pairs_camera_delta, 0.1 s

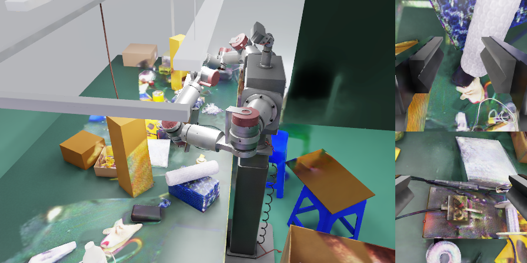R -82 -134 1848, -30 94 -13, -95 -31 -2, 82. L -63 72 1469, -17 92 37, 57 39 -72, 36. Camera 1151, 0 -83 -56

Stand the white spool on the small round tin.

R: position x=-5 y=+10 z=+20 rotation rx=+1.1 ry=+3.3 rz=-1.1 grip=+1 | L: position x=+0 y=+0 z=+0 grip=+1
